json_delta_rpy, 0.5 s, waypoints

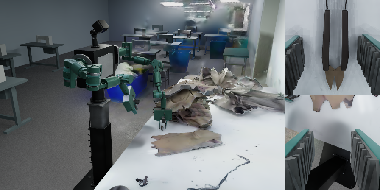R 365 -222 332, 17 46 -87, 25 -88 -41, 30. L 445 200 18, 0 1 -100, -94 -34 0, 46. Camera 949 -1676 1015, -32 88 -34, 94 34 0

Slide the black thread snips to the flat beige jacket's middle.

{"right": {"position": {"x": 0.0, "y": 0.0, "z": -0.1}}, "left": {"position": {"x": 0.2, "y": -1.4, "z": 0.0}, "rotation": {"roll": -0.1, "pitch": -0.1, "yaw": 0.0}, "grip": 0.44}}
